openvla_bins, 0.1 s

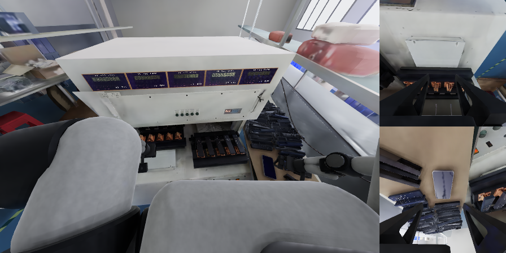R 508 219 573, 3 40 92, -94 -30 16, 88. L -237 168 631, -3 50 87, -99 7 -8, 56. Base. Camera 715, 0 -70 -72

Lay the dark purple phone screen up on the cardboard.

127 128 128 127 128 128 254 128 128 128 128 128 128 158 128 128 128
